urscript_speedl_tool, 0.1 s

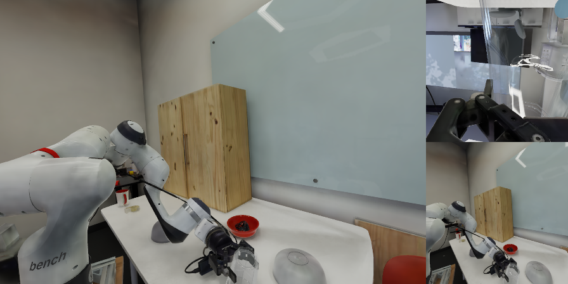R 73 398 470, 49 7 -87, 87 1 49, 78. Camera 511, 0 5 100, 100 6 0

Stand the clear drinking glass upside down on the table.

speedl(in_tool([0.024, -0.003, -0.044, 0.01, 0.03, 0.01]), a=5)
rq_move(144)
